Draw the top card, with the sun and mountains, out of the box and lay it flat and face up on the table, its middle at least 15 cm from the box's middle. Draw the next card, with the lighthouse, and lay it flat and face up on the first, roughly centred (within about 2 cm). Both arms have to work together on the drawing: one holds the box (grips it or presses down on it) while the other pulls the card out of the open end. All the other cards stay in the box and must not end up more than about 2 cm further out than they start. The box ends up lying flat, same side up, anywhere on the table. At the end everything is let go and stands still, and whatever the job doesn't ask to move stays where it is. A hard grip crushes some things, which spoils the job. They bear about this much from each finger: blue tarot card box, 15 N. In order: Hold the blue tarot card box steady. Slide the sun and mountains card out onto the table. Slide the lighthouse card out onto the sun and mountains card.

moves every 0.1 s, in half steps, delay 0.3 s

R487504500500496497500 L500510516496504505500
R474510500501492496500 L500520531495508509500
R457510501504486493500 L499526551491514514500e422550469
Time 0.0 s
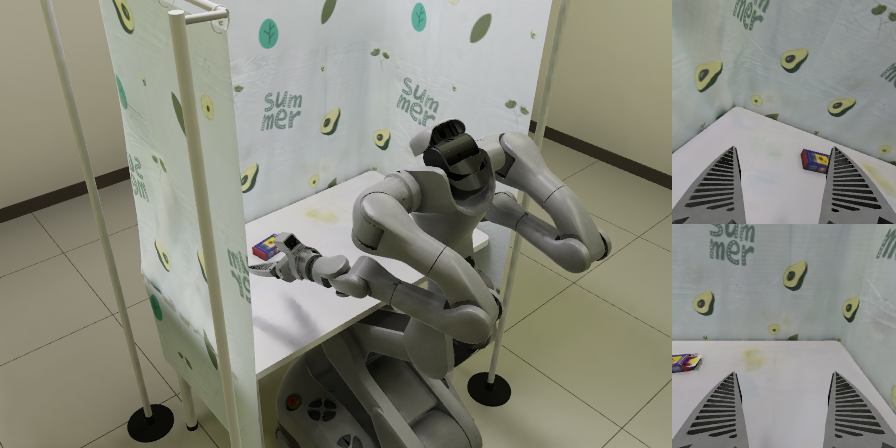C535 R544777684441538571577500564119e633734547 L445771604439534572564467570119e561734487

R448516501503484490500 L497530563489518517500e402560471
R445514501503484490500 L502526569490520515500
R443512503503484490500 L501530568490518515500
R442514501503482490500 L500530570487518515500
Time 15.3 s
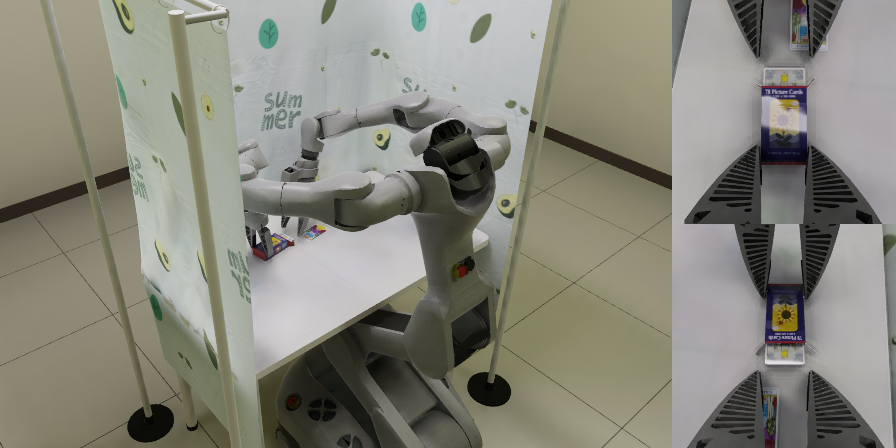C535 R459808681477593473423500564061e558711677 L438810656509599511576500435061e438690573

R490506490
R495502493
R495504493
R495506493
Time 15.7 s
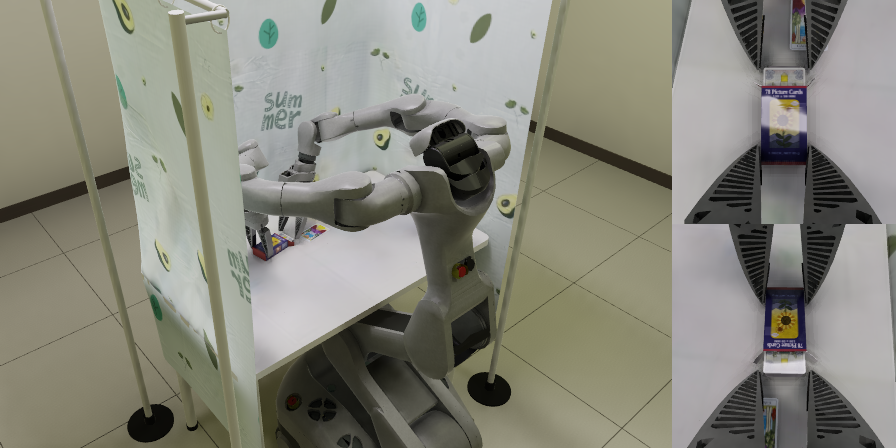C535 R457810679477593472423500564061e556713676 L438810656509599511576500435061e438690573

R495506493
R495504496
R495502496
R497500497
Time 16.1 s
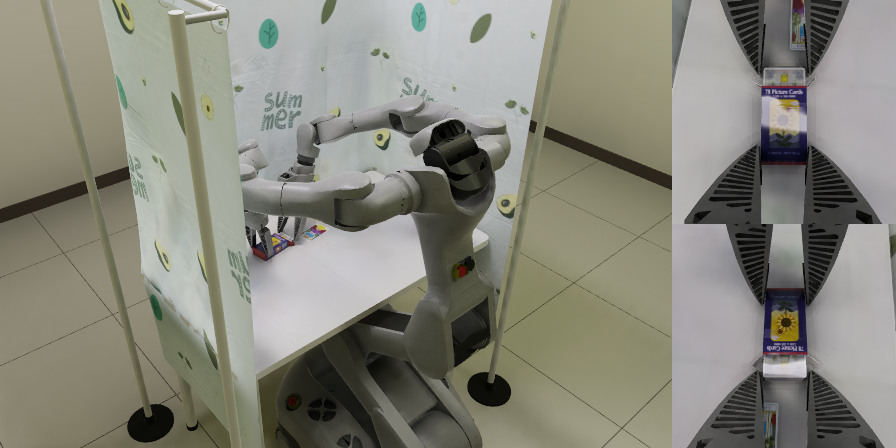C535 R456811678477593472423500564061e555713675 L438810656509599511576500435061e438690573

hold
hold
hold
hold
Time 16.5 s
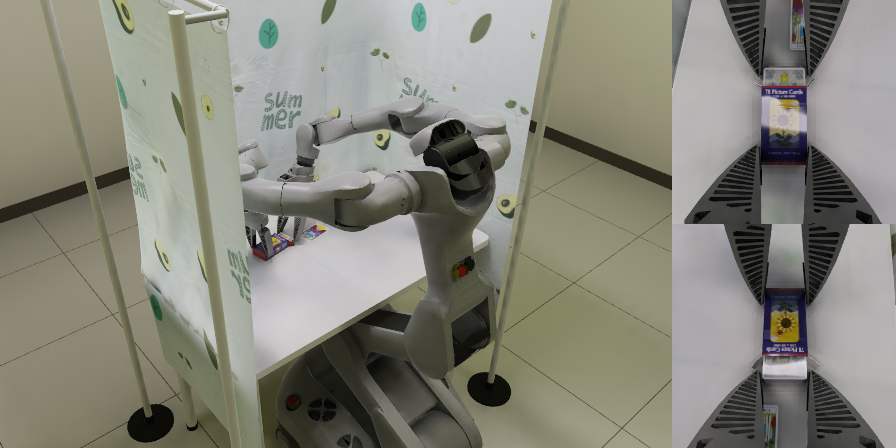C535 R456812677477593472424500565061e554714675 L438810656509599511576500435061e438690573

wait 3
R500498500499500502495
R500498500499500502495
R502500501500500500495
R501502498500500500495
R501500498500500500495
R500500500500500500495
R500500503500500500495
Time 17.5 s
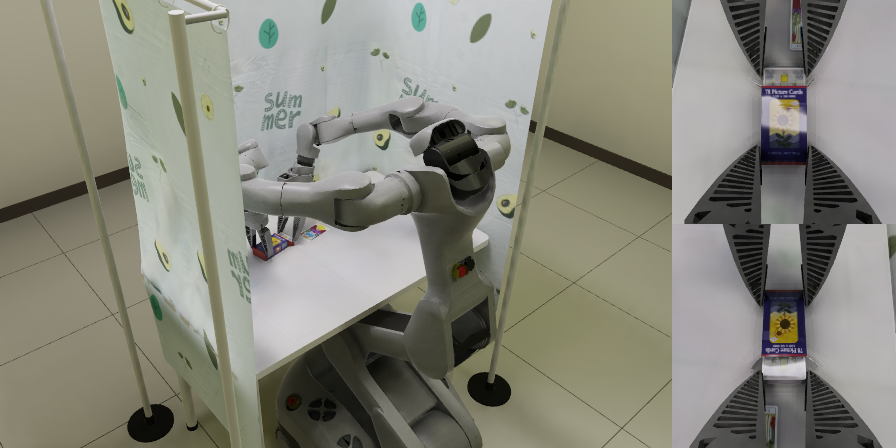C535 R455812677476593472424500565054e555714675 L438810656509599511576500435061e438690573

R502500501500500500495
R503500503500500500508
R506498508
R518498522
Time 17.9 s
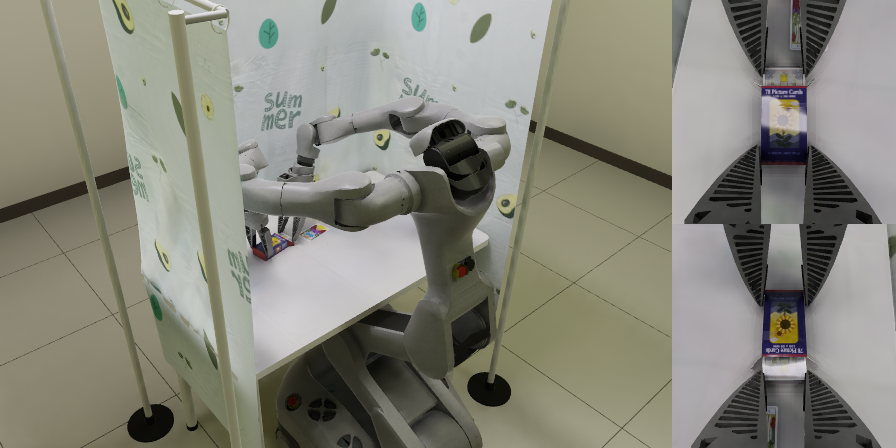C535 R456812677476593472424500565051e555714675 L438810656509599511576500435061e438690573

R529498534
R537498543
R534498544
R529500537
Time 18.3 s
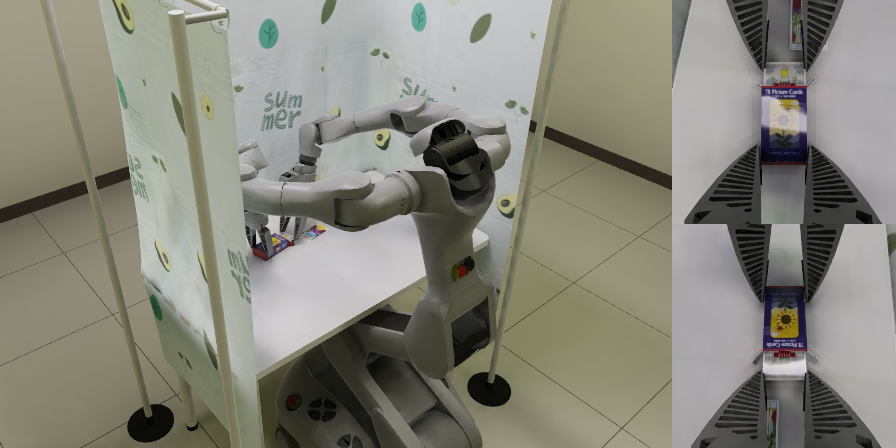C535 R458812679476593471424500565051e556714676 L438810656509599511576500435061e438690573

R524500530
R521500528
R515498523
R513500519
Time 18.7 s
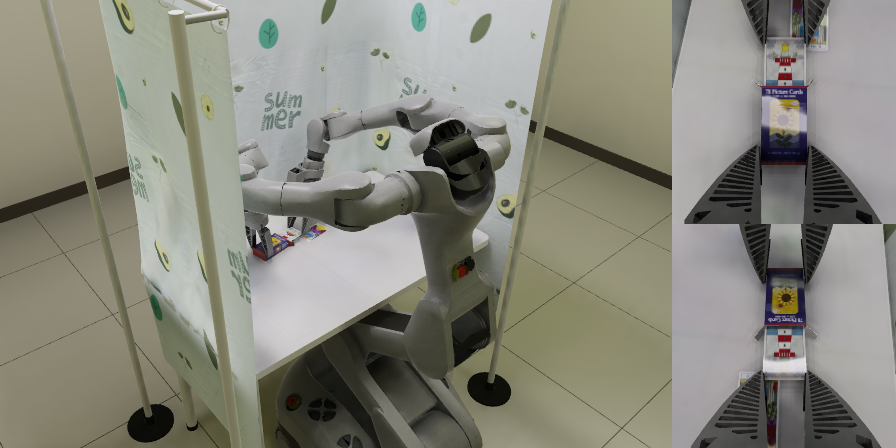C535 R463812685476593471424501565051e561714678 L438810656509599511576500435061e438690573

R512500517
R512500517
R510500513
R510500513e505486507
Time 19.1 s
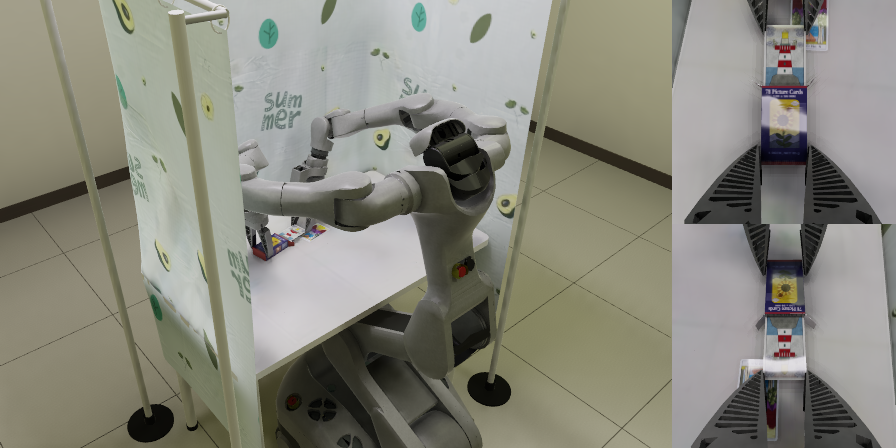C535 R466812689476593471424501565051e563713679 L438810656509599511576500435061e438690573

R510500513e503486505
R500492513
R499494507
R499498504
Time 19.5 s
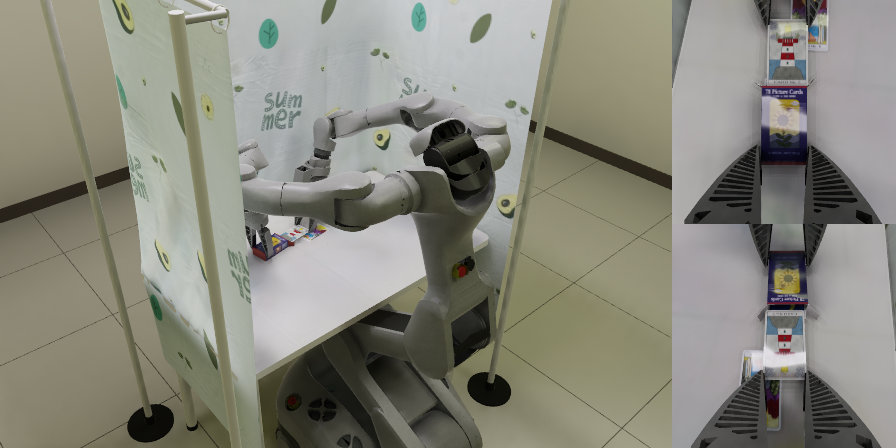C535 R469813691477593471424501565051e564713680 L438810656509599511576500435061e438690573

R499498504
hold
hold
hold
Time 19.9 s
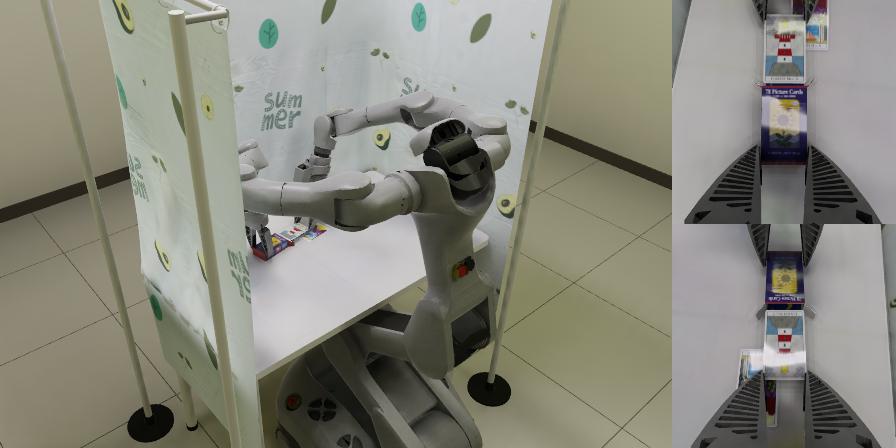C535 R468812692476593472424500565051e564712680 L438810656509599511576500435061e438690573

R513498503
R523496506
R541492513504502498500
R548492517507504495500
R547490518507502495500
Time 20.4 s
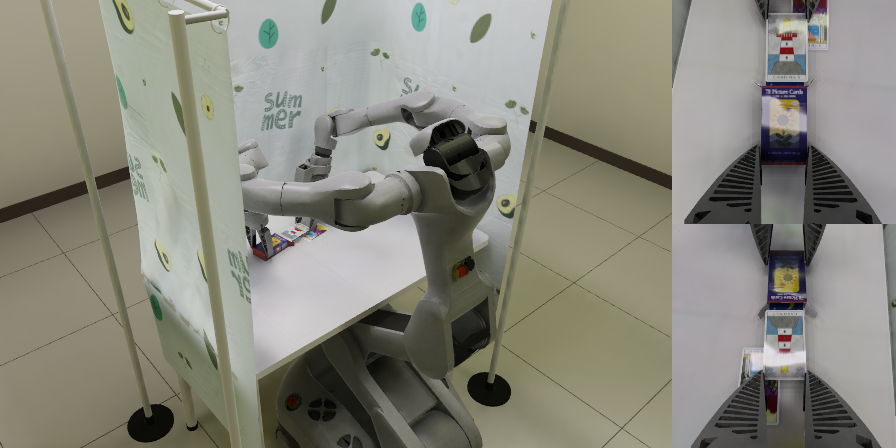C535 R469812692476593471424500565051e564712681 L438810656509599511576500435061e438690573

R533492517505502497500
R527498514505502497500
R524502512
R521502512504500498500
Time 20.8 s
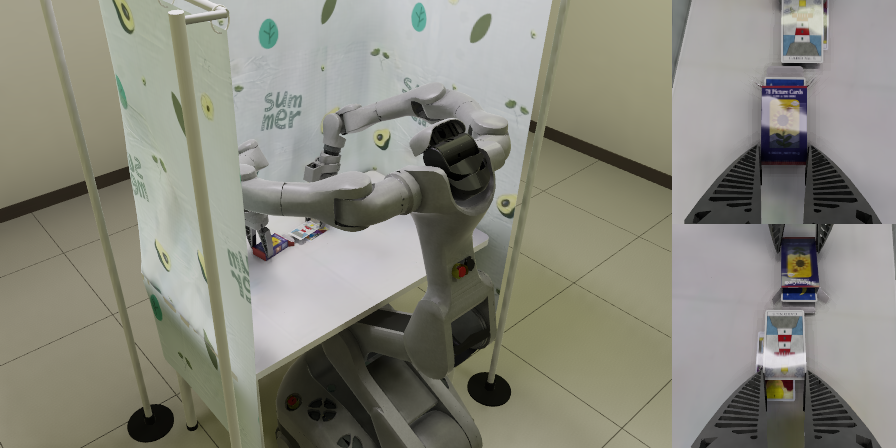C535 R478811693478594474424501565051e572707684 L438810656509599511576500435061e438690573

R518502512
R515500510504500498500
R512502510
R508500509
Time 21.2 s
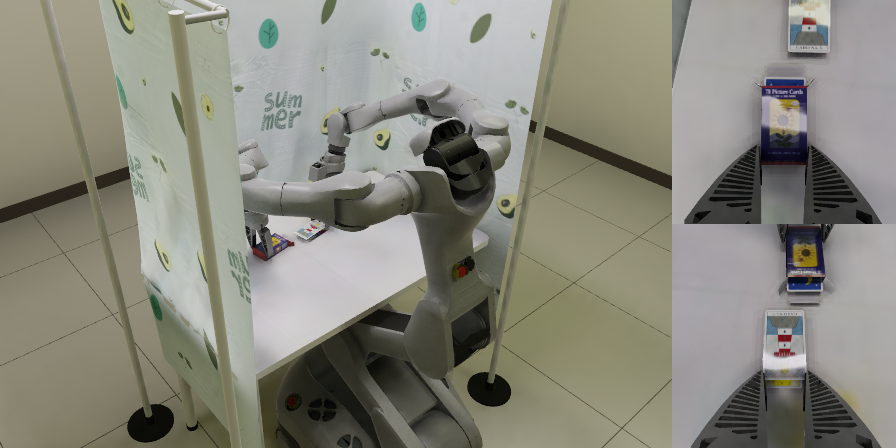C535 R483811695480595476425501566051e576705686 L438810656509599511576500435061e438690573

R505506507
R503510505
R503512505503500500500
R505510504
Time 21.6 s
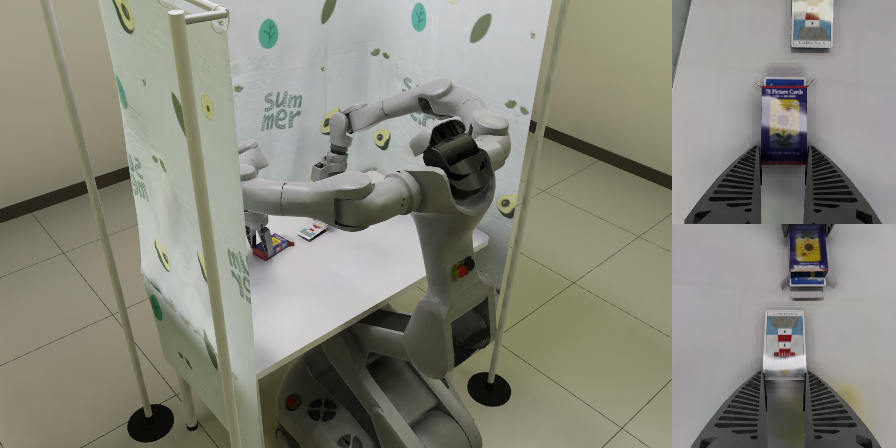C535 R485811695480595477425501566051e577704686 L438810656509599511576500435061e438690573

R503506503
R505504504
R503504505
R503504505
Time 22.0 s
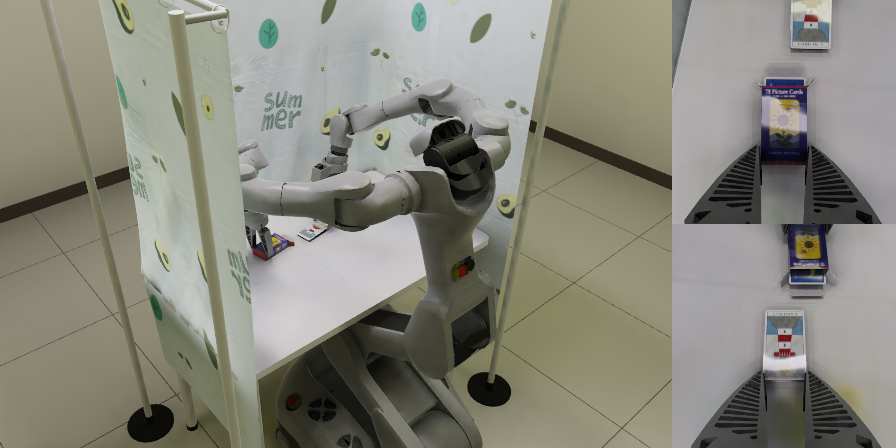C535 R485812695480595477425500566051e578705686 L438810656509599511576500435061e438690573

R503504505
R502502504
hold
hold
hold
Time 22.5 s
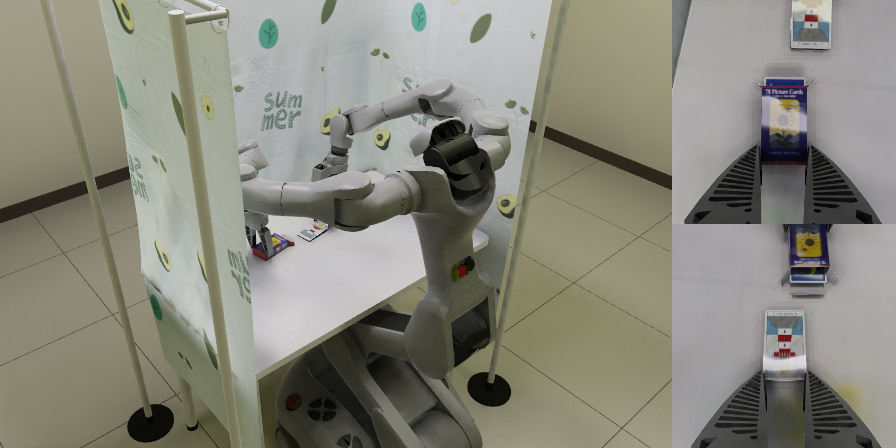C535 R485812696480595478425500566051e578705686 L438810656509599511576500435061e438690573

R500500500501502498518 L500498500500500500520
R500500500500502500518 L500498500500500500520
R498486496500500500511 L500488500500500500512
R498474496 L500476500
R500446500 L500448500
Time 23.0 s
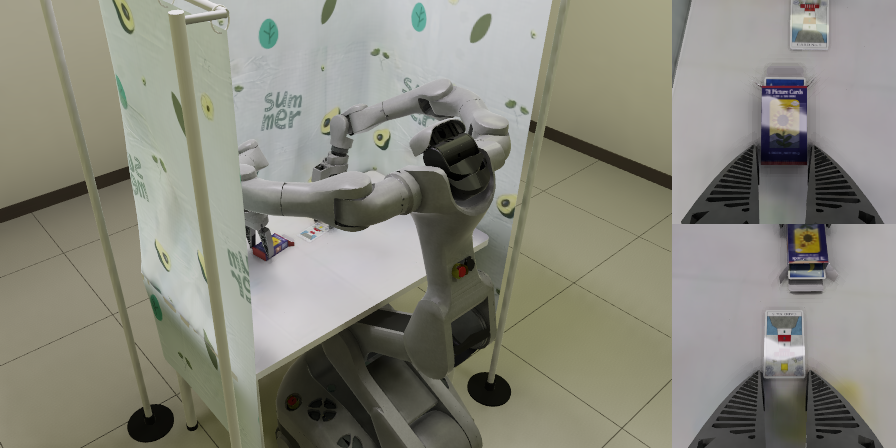C535 R485813696481596479425500567062e578704686 L438810656509599511576500435074e438690572

R503422503 L500424500
R501420506 L499422502
R498428506 L499432502
R499456502 L501462498
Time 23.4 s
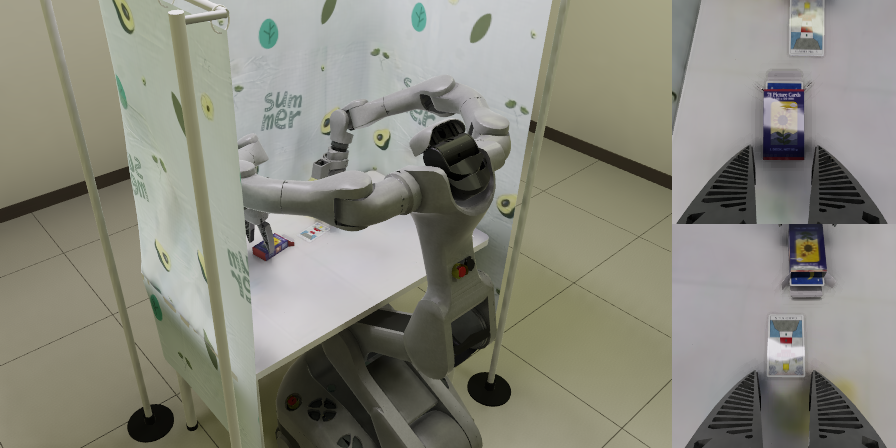C535 R486808696481596479425500566068e579702687 L438806656509599511576500435079e438688572

R496480499 L501486498
R498494496 L503498497e503490503
R498496496 L504500498
R498496496 L499496504
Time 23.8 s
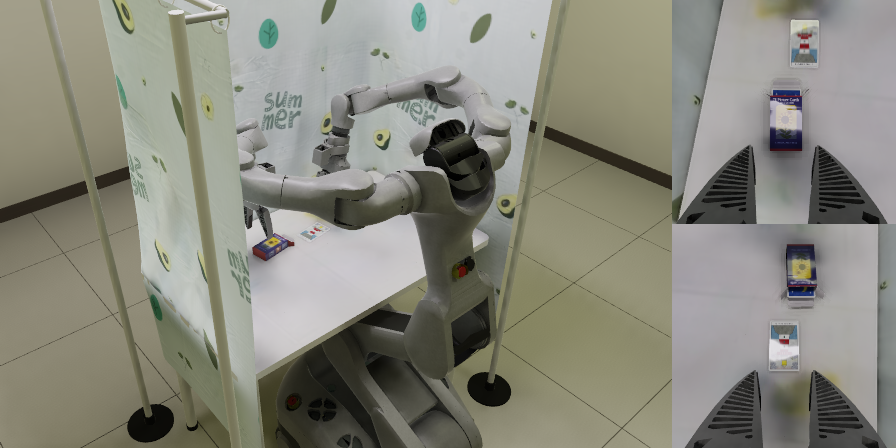C535 R486796697481596479425500566068e581695687 L437793657508599511576501435079e438681570

R498496496
R498496496
hold
hold
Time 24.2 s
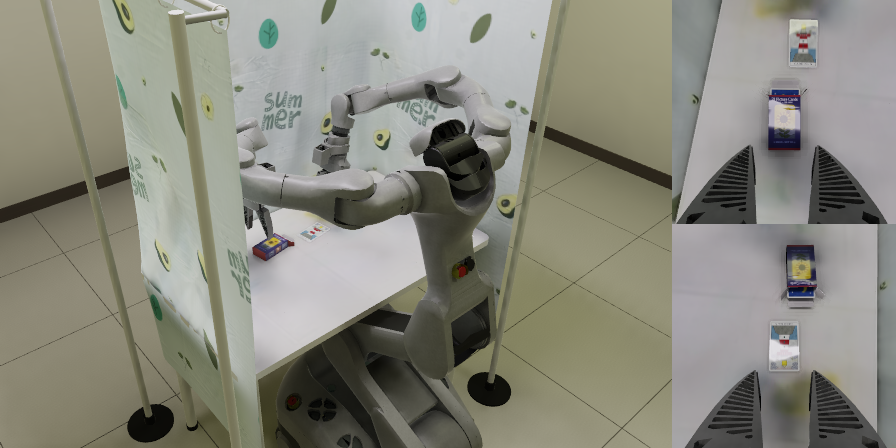C535 R486795697481596479425500566068e581695687 L437793656509599511576500435079e438680570

hold
hold
hold
hold
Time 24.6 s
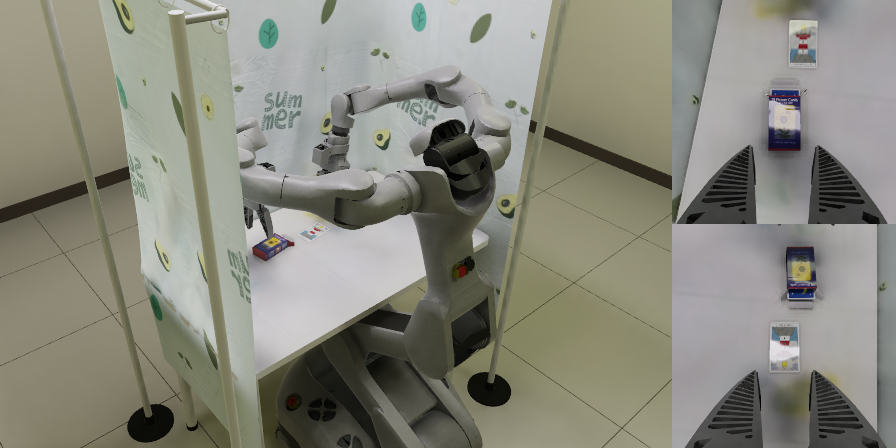C535 R486795697481596479425500566068e581695687 L438793656509599511576500435079e438680570

hold
hold
hold
hold
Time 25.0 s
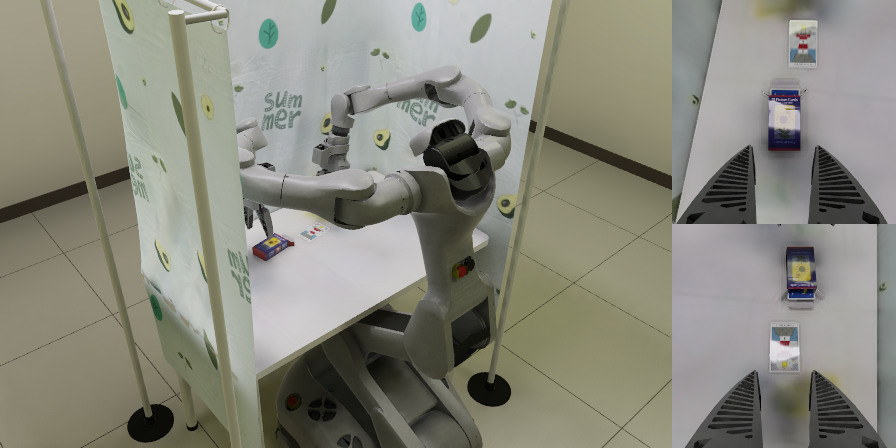C535 R486795697481596479425500567068e581695687 L438793656509599511576500435079e438680570

hold
hold
hold
hold
